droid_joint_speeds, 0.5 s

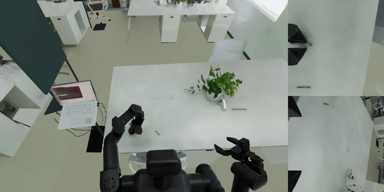R joints 26 -21 -75 -153 0 74 95, 272 -449 272, 75 31 -59, 39 -92 0, 108. L joints -88 13 -117 -43 -8 -54 -81, 478 196 24, -9 36 -93, 0 93 36, 11. Camera -95 66 1234, 64 0 -77, -4 -100 -3

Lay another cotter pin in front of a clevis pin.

[0.00, 0.00, 0.00, 0.00, 0.00, 0.00, 0.00, 0.00, -0.10, 0.08, 0.07, -0.29, 0.13, 0.30, -0.11, 0.83]
